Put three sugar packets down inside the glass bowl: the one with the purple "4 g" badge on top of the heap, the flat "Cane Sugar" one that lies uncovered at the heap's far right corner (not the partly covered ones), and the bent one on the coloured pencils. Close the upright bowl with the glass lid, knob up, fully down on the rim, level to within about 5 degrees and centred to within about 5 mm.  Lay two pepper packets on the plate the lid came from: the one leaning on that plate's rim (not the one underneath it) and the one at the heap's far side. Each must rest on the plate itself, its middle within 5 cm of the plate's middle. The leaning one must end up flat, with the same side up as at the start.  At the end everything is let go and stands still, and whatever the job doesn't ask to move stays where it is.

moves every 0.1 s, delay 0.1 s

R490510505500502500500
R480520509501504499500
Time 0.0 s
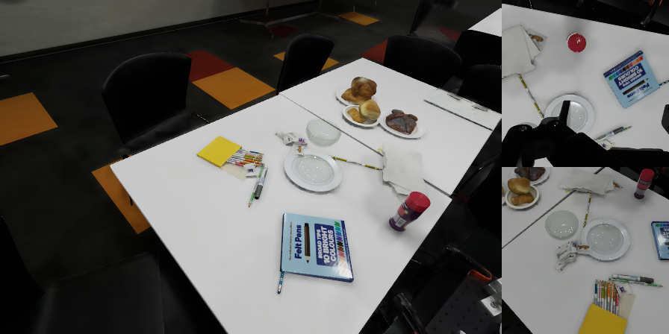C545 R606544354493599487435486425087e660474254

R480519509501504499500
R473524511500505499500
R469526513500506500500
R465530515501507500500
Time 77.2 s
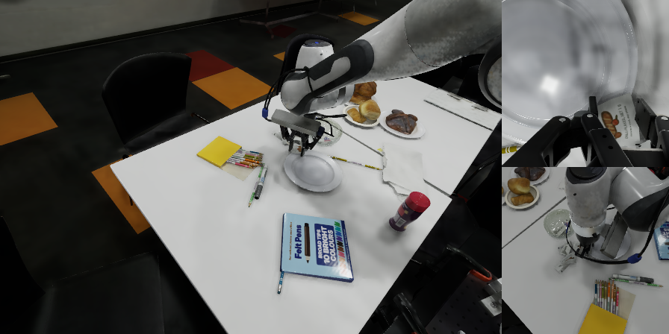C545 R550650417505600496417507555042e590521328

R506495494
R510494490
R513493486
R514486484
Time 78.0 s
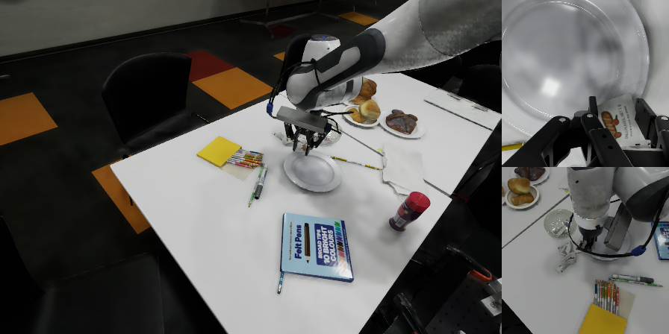C545 R553645413505600494414507551042e592515326

R523494471503478502490
R523496469503477503490
R523496469503476503490
R524497470503476504490
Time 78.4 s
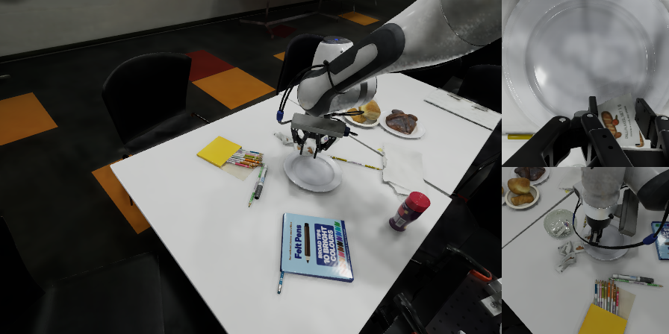C545 R558645406504600496405505530042e595508323

R524497471502476504490
R522502475502481504490
R518505480502486503490
R515508484503490502490
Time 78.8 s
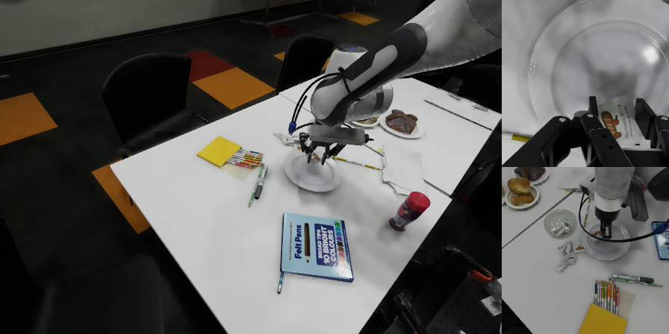C545 R563646400501600497401501510042e598503322

R511508487503493501490
R509507489503494501490
R507504492502496501490
R506504495502497501490
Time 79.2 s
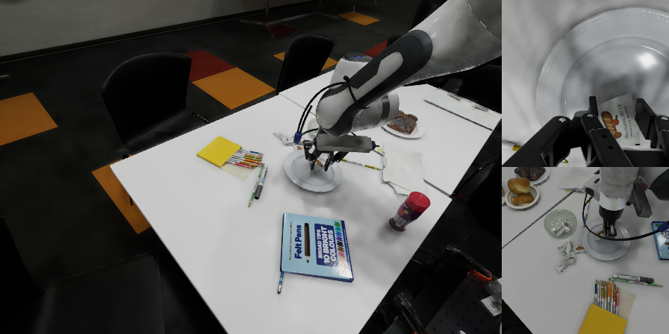C545 R565649397500600497400501504042e600502322

R506505497502498501490
R505507499503499501490
R505507499
R504506499
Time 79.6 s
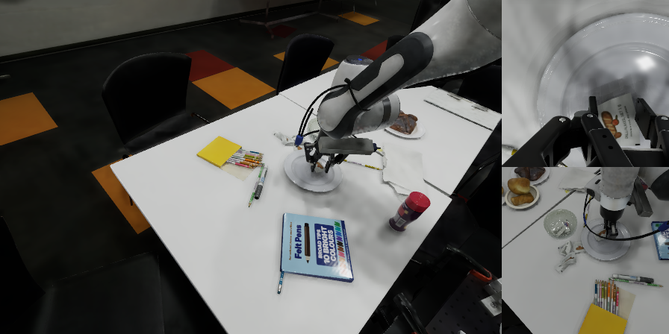C545 R566650396500600497400500503042e600502323

R503505500
R503505500
R503504501
R503504500502500500514
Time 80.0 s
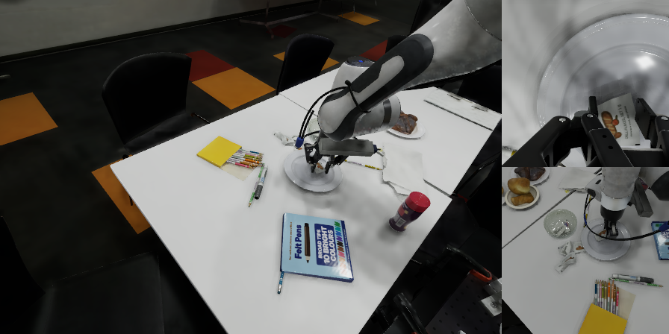C545 R566651396500600498400500503042e600503323

R503503500501500500511
R501501500501500500511
R500500500500500500505
hold
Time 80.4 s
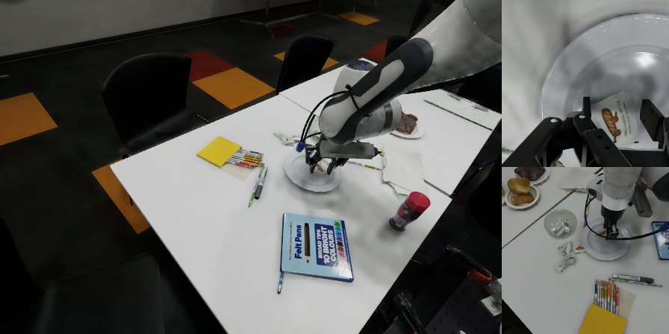C545 R567652396500600500400500503052e600502323

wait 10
R500486501
R499472501
R494463511500506501500
R489458520500513501500
R483468530501520502500
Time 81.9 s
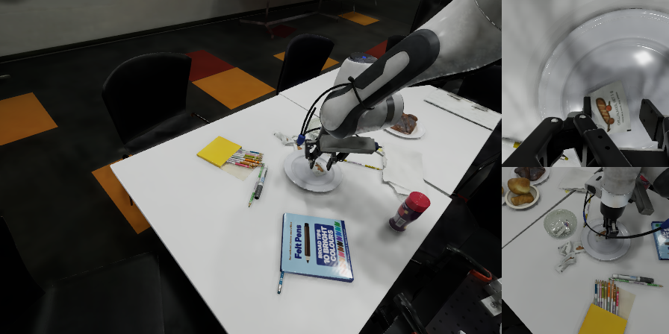C545 R565645399498600500400498506052e601501322

R479481535501524502500
R482494526500519501500
R480503529500520501532
R477508534500521501532
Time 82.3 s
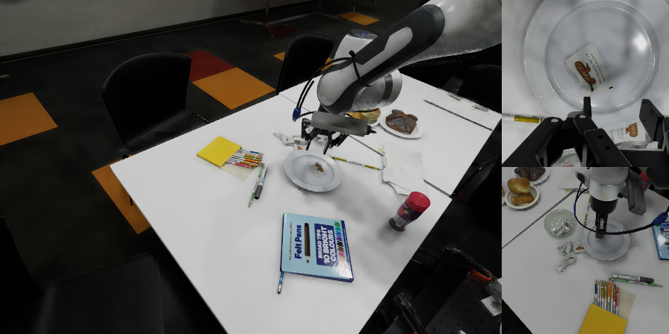C545 R560638408495600502403495524054e601501322

R480508529500518501530
R477508533501519501521
R474507536501521502513
R478506530501518501505
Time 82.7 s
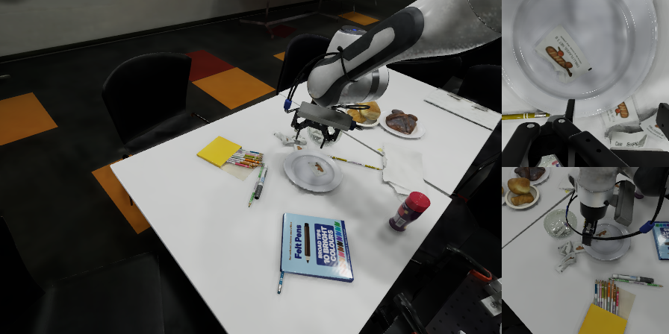C545 R555639417494600504409493541084e599507325

R476506533500519502500
R476506533500520502500
R478506531500518502500
R479506529501516501500
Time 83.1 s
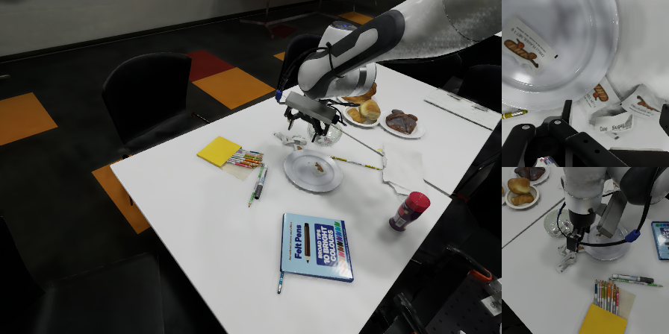C545 R550638426492600506418490556084e596513328

R480507526501514501500
R482506523500513501500
R483506519500512501500
R485505516500510501500
